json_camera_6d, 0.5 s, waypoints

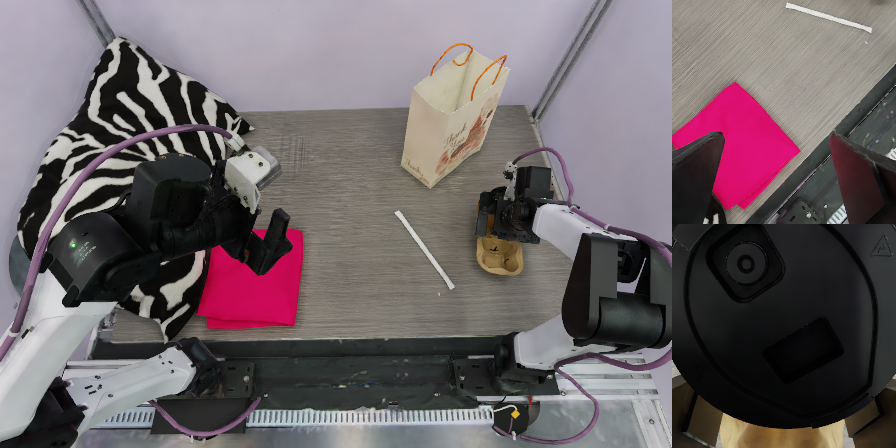R 391 21 912, 12 1 99, 98 13 -12, 81. L -105 3 591, 60 -22 77, 71 60 -38, 87. Camera 856, -3 -50 -87
{"right": {"position": [0.391, 0.021, 0.912], "rotation": [0.131, -0.991, -0.006, 0.984, 0.131, -0.117], "gripper": 0.081}, "left": {"position": [-0.105, 0.003, 0.591], "rotation": [0.382, -0.771, -0.510, 0.705, 0.600, -0.378], "gripper": 0.087}}

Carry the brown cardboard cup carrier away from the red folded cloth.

{"right": {"position": [0.391, 0.018, 0.914], "rotation": [0.135, -0.991, -0.015, 0.985, 0.136, -0.108], "gripper": 0.087}, "left": {"position": [-0.105, 0.003, 0.592], "rotation": [0.382, -0.770, -0.511, 0.705, 0.600, -0.378], "gripper": 0.087}}
